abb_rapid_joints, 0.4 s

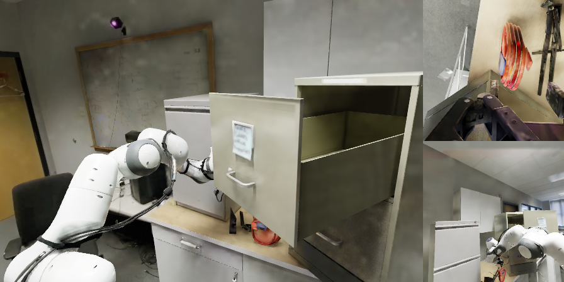R joints 19 42 -31 -85 -9 132 78, 750 -145 192, 13 -45 -88, 96 26 1, 60. Camera -168 -547 789, 80 54 -26, 54 -84 -5
MoveAbsJ [18.9,42.2,-30.5,-84.9,-9.1,132.2,77.7], vmax, fine, tool0;
g_MoveTo 60.2;

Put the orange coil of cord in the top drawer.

MoveAbsJ [16.2,47.2,-29.7,-83.5,-8.3,136.1,77.6], vmax, fine, tool0;
